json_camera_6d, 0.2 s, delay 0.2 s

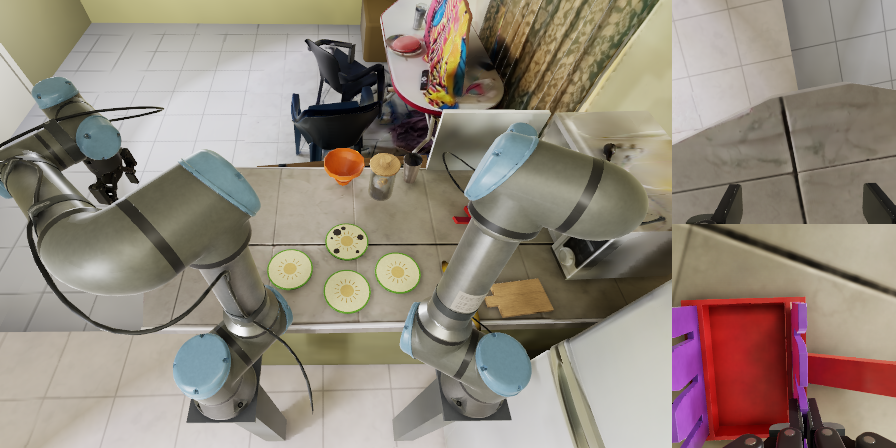R 459 -56 1186, -5 57 82, -93 26 -24, 6. L -549 -79 966, -1 57 82, 16 -81 56, 79. Camera 997, 1 -57 -82
{"right": {"position": [0.459, -0.056, 1.186], "rotation": [0.354, 0.776, -0.523, -0.934, 0.263, -0.241], "gripper": 0.006}, "left": {"position": [-0.549, -0.079, 0.966], "rotation": [-0.987, -0.140, 0.079, 0.160, -0.811, 0.563], "gripper": 0.079}}

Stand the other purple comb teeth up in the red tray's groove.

{"right": {"position": [0.459, -0.055, 1.188], "rotation": [0.353, 0.775, -0.525, -0.934, 0.262, -0.241], "gripper": 0.000}, "left": {"position": [-0.549, -0.079, 0.966], "rotation": [-0.987, -0.140, 0.079, 0.160, -0.811, 0.563], "gripper": 0.080}}
